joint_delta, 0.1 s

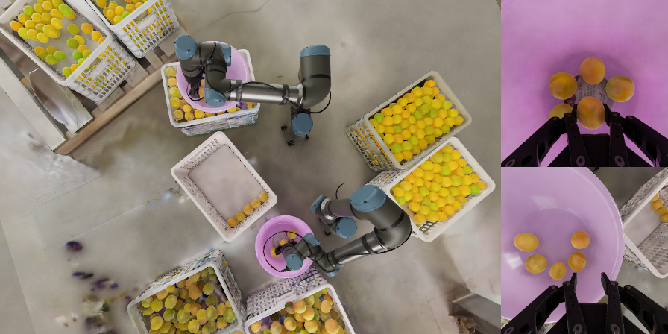R joints -112 -95 -73 -97 95 -173, 460 -604 427, 9 7 -99, 48 87 11, 53. L joints -65 -79 -143 -49 89 -65, 336 308 65, 0 0 -100, 100 -1 0, 52. Camera 403 -102 1473, -4 -7 -100, -93 37 1

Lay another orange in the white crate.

R434435498533442441499 L500500500500500500460
